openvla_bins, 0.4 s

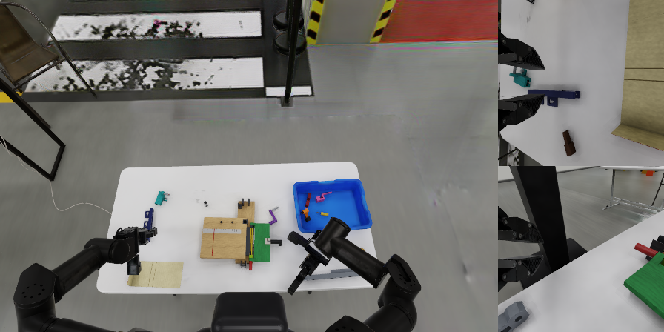R 169 485 1186, -48 84 27, 44 -4 90, 20. L -428 276 1294, 1 1 100, -100 4 1, 39. Camera 1339, -2 -49 -87

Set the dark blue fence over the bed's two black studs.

128 128 128 128 128 128 50 117 124 140 131 127 129 97
